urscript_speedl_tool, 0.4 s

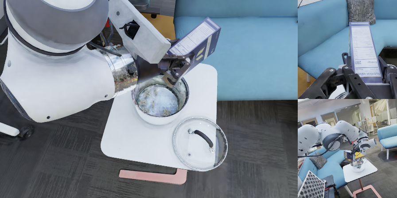R 80 340 303, 75 34 57, 60 4 -80, 44. Camera 591, 0 89 45, 100 0 0

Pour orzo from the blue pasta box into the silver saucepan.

speedl(in_tool([0.018, -0.072, 0.026, -0.06, -0.73, 0.14]), a=5)
rq_move(247)
